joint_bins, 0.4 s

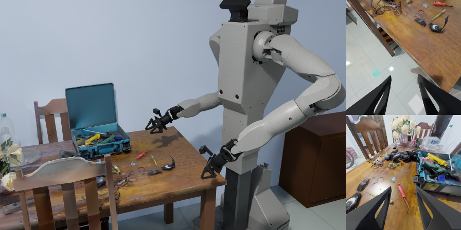R joints 30 -7 -10 111 -8 -13 5, 451 -337 159, 94 -4 -35, -3 -100 4, 56. L joints 65 63 -112 -101 59 11 7, 491 203 127, 34 -55 -77, -85 -53 0, 59. Torso joints -92. Base. Head 0 42. Camera 1386 1139 894, -57 -75 -34, -80 60 0

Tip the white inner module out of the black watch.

128 128 128 128 128 128 128 157 128 128 128 128 128 128 128 170 128 144 131 131 128 128
